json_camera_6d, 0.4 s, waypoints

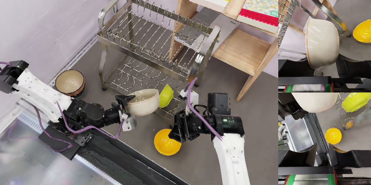R 127 139 820, -64 5 77, 74 -24 63, 45. L -15 47 904, 89 -29 34, 21 94 26, 59. Camera 984, 0 -51 -86
{"right": {"position": [0.127, 0.139, 0.820], "rotation": [-0.214, -0.970, -0.117, 0.742, -0.239, 0.627], "gripper": 0.045}, "left": {"position": [-0.015, 0.047, 0.904], "rotation": [0.397, 0.165, -0.903, 0.206, 0.943, 0.262], "gripper": 0.059}}

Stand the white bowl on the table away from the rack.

{"right": {"position": [0.077, 0.156, 0.752], "rotation": [-0.016, -0.916, 0.401, 0.836, 0.208, 0.508], "gripper": 0.045}, "left": {"position": [-0.036, 0.105, 0.848], "rotation": [0.360, 0.612, -0.704, -0.193, 0.788, 0.585], "gripper": 0.019}}
